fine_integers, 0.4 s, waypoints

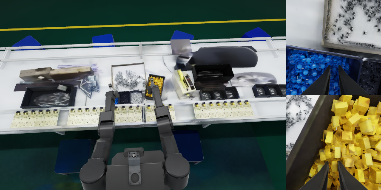R 695 -160 78, 55 7 -83, 12 -99 -1, 17. L 658 190 46, 37 -7 -93, 17 -98 14, 15. Camera 37 -40 1329, 43 -2 -90, -6 -100 0
69484,-16026,7791,-29630,-1717,-9021,1730,65803,18961,4601,29666,2906,5630,1470

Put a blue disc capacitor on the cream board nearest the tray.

69500,-16026,7610,-29673,-1810,-8919,1665,65649,18973,4282,29679,2906,5549,1388
